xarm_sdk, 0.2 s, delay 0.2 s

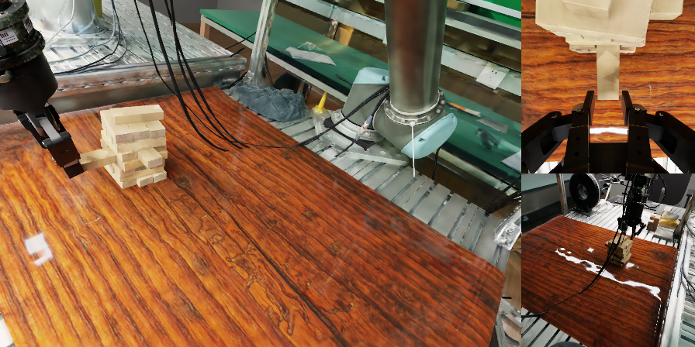R 652 -156 63, -24 0 -97, 3 100 0, 36. Camera 757 244 371, -66 -45 -60, -67 71 21
arm.set_servo_cartesian([652.2, -155.7, 63.1, -179.8, -14.1, 178.0])
arm.set_gripper_position(344)

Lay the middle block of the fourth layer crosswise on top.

arm.set_servo_cartesian([652.7, -155.7, 63.9, -179.7, -13.9, 178.0])
arm.set_gripper_position(226)
